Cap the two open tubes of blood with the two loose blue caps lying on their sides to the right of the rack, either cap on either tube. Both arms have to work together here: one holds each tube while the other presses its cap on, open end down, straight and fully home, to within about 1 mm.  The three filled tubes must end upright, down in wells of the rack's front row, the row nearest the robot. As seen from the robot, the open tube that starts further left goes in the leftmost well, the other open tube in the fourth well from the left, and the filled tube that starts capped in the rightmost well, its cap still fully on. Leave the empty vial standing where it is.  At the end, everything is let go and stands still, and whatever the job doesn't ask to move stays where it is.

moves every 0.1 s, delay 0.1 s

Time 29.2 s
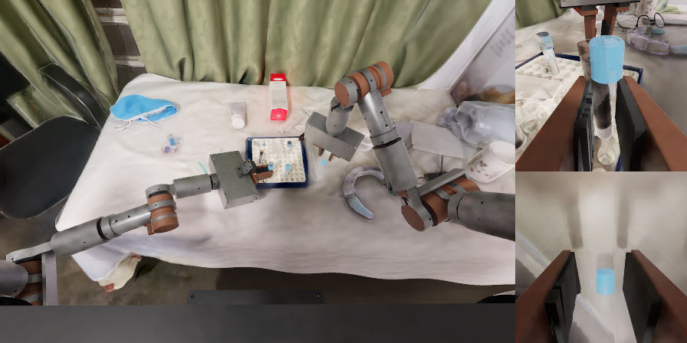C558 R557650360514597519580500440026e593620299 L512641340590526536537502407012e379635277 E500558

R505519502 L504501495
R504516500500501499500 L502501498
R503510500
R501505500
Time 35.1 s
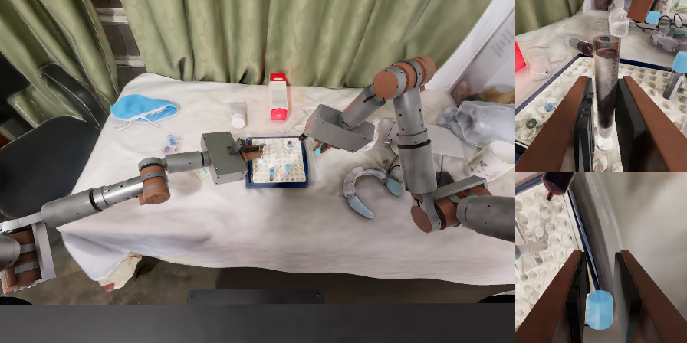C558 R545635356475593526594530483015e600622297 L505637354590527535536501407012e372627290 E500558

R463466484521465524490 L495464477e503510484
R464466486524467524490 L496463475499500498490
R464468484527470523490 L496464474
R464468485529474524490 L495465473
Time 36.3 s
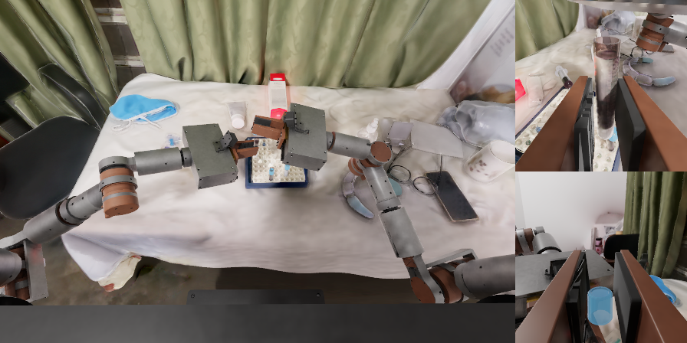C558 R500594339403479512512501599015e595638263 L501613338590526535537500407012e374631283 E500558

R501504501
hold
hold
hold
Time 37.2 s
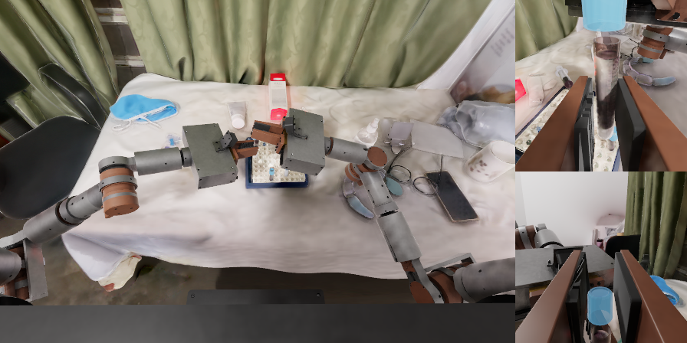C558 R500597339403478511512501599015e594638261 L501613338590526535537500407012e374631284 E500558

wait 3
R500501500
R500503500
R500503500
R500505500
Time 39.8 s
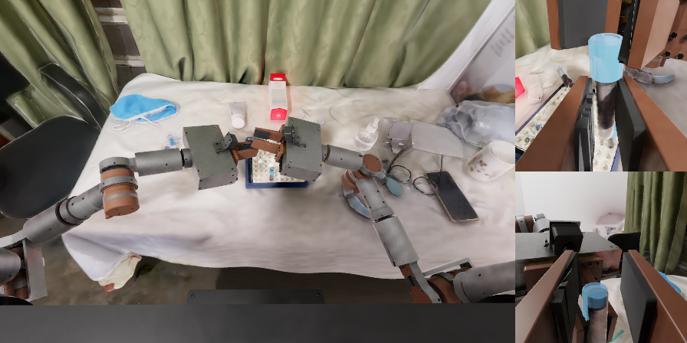C558 R501603339403478512512501599026e594639259 L501614338590527535536500407012e373631283 E500558

R516491497
R527510508498505493500 L500520501
R536529519496510485500 L499538502
R541538524496512482500 L499547501
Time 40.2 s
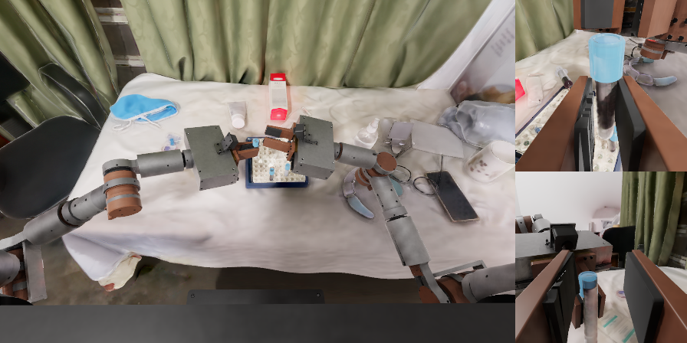C558 R509606341402486517516503599027e601639258 L502617338590525535536500407012e373631282 E500558

R542543525495512481500 L500549500
R542543524495512481500 L499544499
R542542525496512481500 L499537500
R537544523495511483500 L500523500
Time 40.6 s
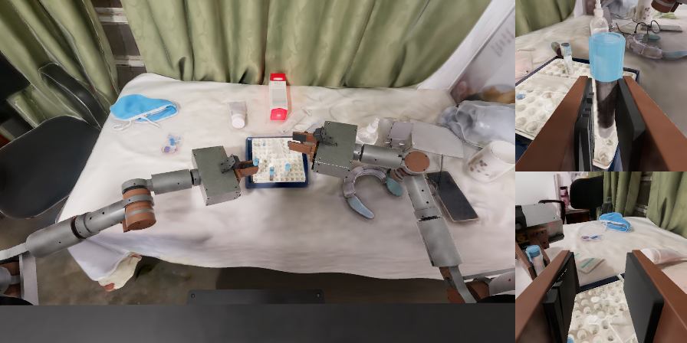C558 R528624352407516535535503593027e615640257 L502636339590525535536500407012e369633276 E500558

R531546521496509485500 L499512500
R509541513498504492500 L499506500
R489536507 L500503500
R487520505
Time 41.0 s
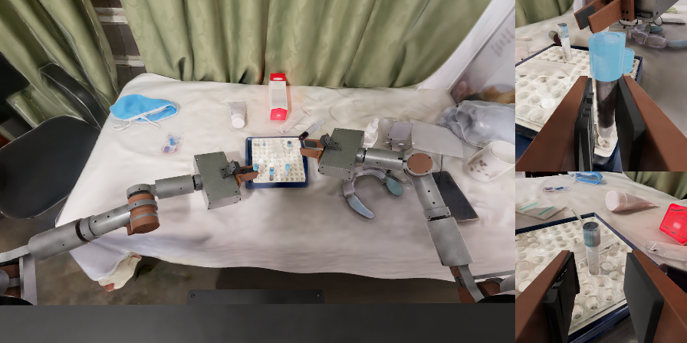C558 R536642360416533543545499589027e619640257 L502641339590526535536500407012e369633274 E500558

R491505504
R496500503
hold
hold
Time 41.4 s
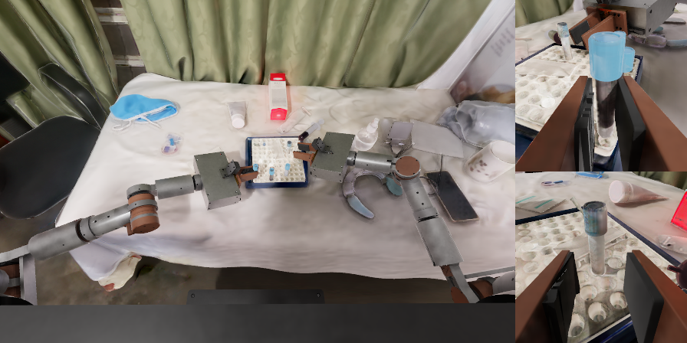C558 R533646361416532543545500589027e616640258 L502641339590526535536500407012e369634274 E500558

hold
L500502499501500501490
L500504498
L500505498
L500505499
L500506500
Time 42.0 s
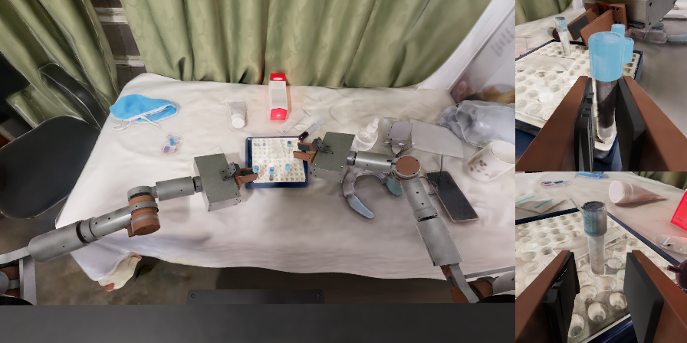C558 R533646361416532543545500589027e616640258 L501643338590526535536501407012e369634273 E500558

L500506500
L500507500
L500507500
L500503500
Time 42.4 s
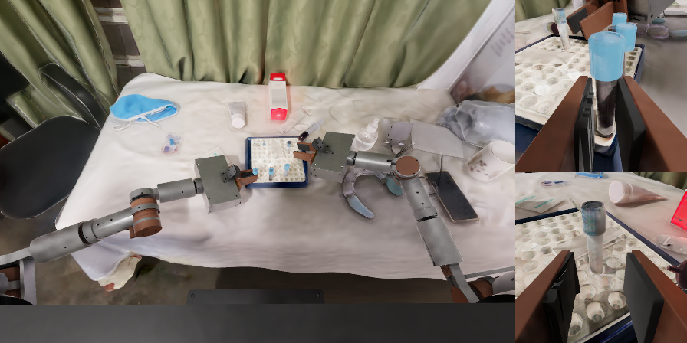C558 R533646361416532543545500589027e616640258 L501646338590526536536502407012e369634273 E500558

hold
hold
hold
R492500502 L500500500500501500515
R484500505501501500500 L500500500500501501515
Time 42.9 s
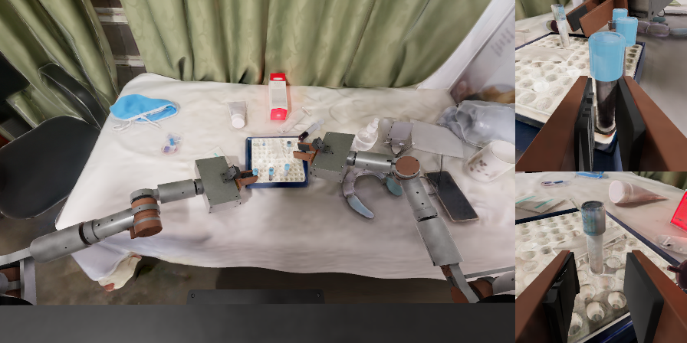C558 R533646361416533543545500589027e616640258 L501646338590526535536501407016e369634273 E500558

R488501504 L494500498500500501505
R494503502 L488499496
R498502501 L479494492
L471489489
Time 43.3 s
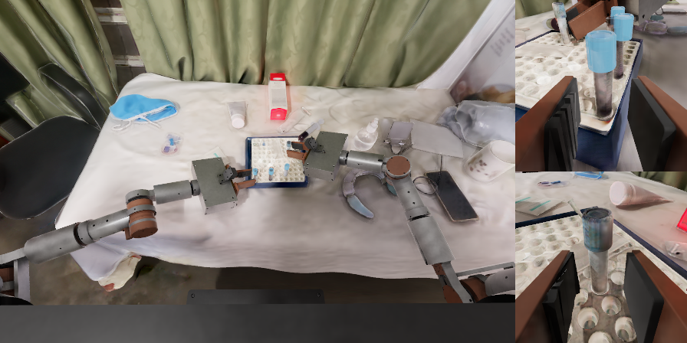C558 R528647363416532544546500589027e612640259 L498645337590527535536502407027e365633272 E500558

L468482488
L467476488
L479484492
L490493496
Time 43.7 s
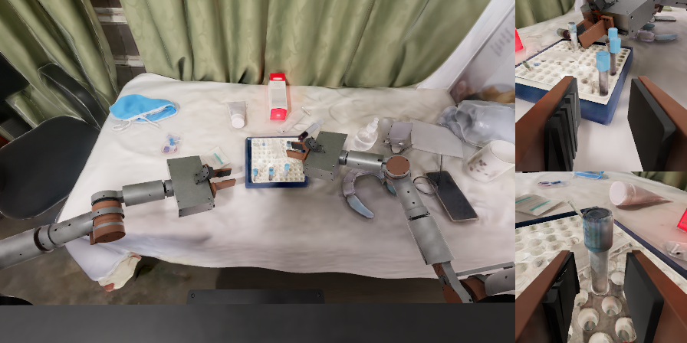C558 R528647363416532543546500589027e612640259 L485637332590527535536502407027e353629269 E500558

L496498498
hold
hold
hold
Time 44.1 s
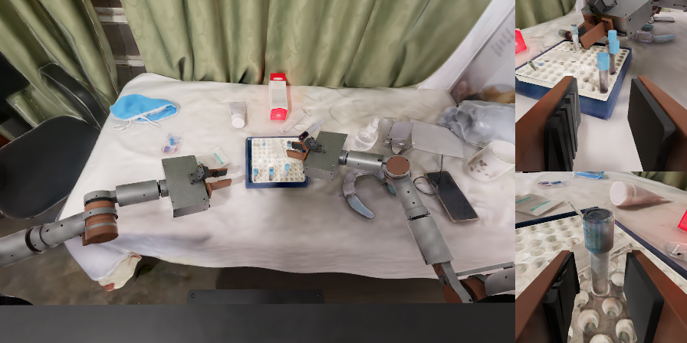C558 R528647363416532544546500589027e612640259 L484636332590527535536502407027e351628268 E500558

R500500500500500500482
R500500500500500500482
R500500500500500500495
hold
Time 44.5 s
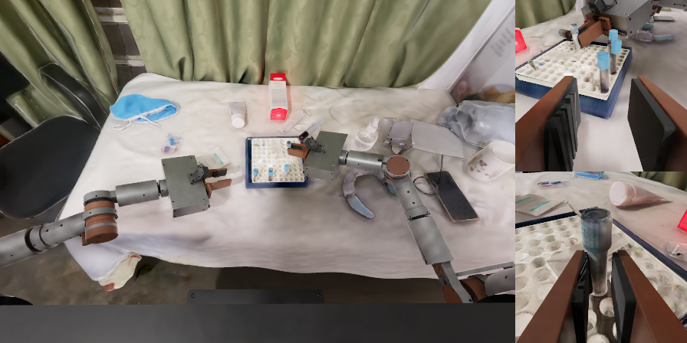C558 R528647363416532544546500589012e612640259 L483636332590527535536502407027e350628268 E500558

hold
hold
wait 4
R501497501500500500489
R502494501500500500489
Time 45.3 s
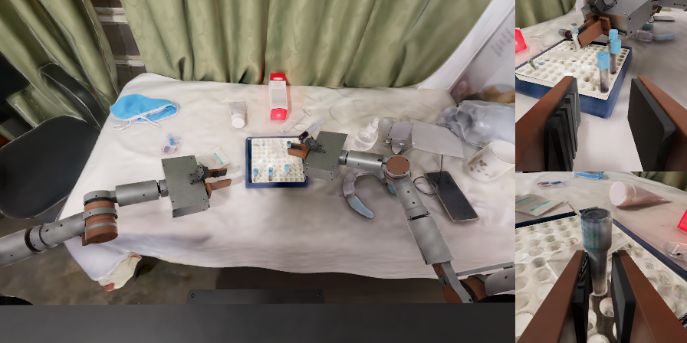C558 R528646363416532544546500589011e612640259 L483636332590527535536502407027e350628268 E500558

R501488501500500500490
R500484501500500500490
R500482501501500500490
R500480500
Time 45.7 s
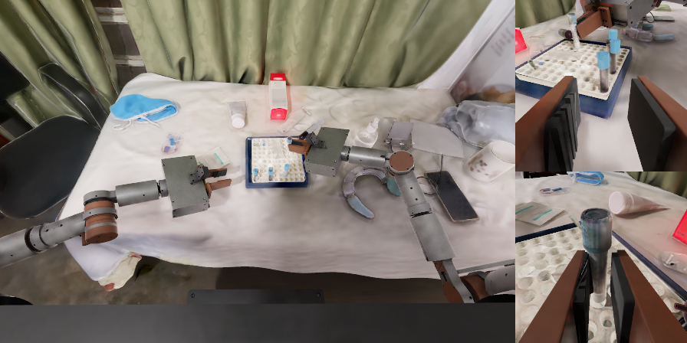C558 R528641363416532544546500589011e613640260 L483636332590527535536502407027e350628268 E500558

R505486483
R511494465
R515502455499500501490
R516504453
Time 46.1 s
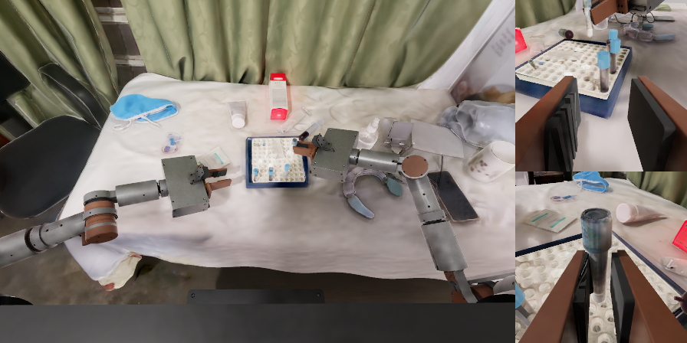C558 R531636353416531544546499589011e617640253 L483636332590527535536502407027e350628268 E500558

R513509462
R510513471
R504512485
R500512495
